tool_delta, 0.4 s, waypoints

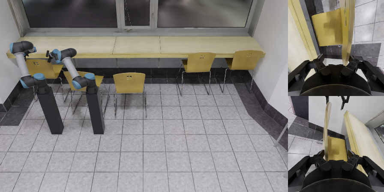R -1362 1739 2913, -64 65 41, 4 -51 86, 85. L -1674 1732 2914, -7 94 35, -15 33 -93, 85. Camera 1819, 0 64 77, 100 0 0

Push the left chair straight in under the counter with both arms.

R487532507493501501499 L502467513501499501499
